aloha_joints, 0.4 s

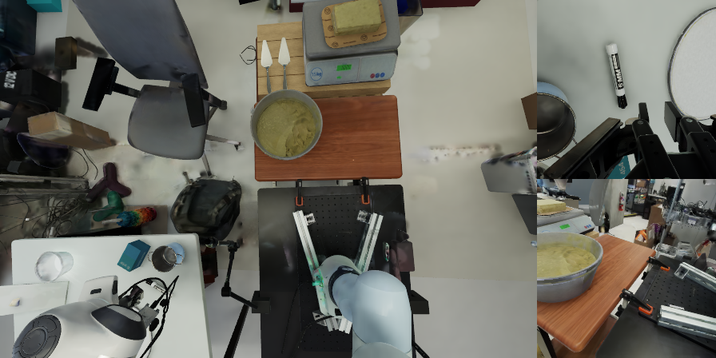R joints 87 20 2 -109 29 139 13, -46 678 226, -34 24 -91, -75 52 42, 21. Camera 298 204 844, 8 8 -99, 0 -100 -8
[1.522, 0.352, 0.037, -1.909, 0.512, 2.433, 0.230, 0.25]

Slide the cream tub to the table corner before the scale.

[1.476, 0.270, -0.026, -1.946, 0.465, 2.358, 0.228, 0.25]
